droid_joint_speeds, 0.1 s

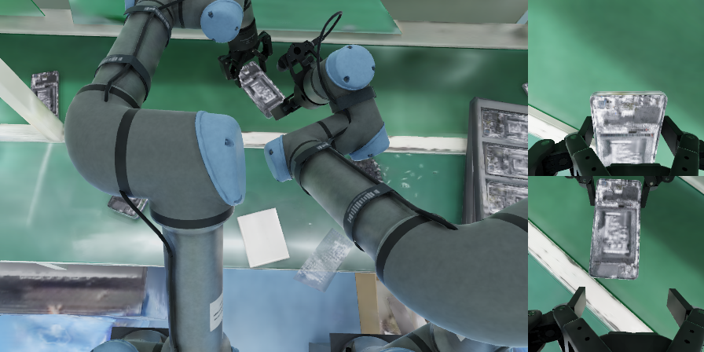R joints -64 -106 -115 -24 96 -13, 596 -64 118, 32 27 -91, 64 -77 0, 88. L joints -92 -134 -66 -82 81 -40, 700 38 68, -20 -16 -97, 61 -79 0, 75. Camera 79 0 958, 36 0 -93, 3 -100 1

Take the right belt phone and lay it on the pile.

[0.00, 0.00, 0.00, 0.00, 0.00, 0.00, 0.00, 0.17, 0.28, -0.46, 0.20, 0.17, 0.69, 0.61]
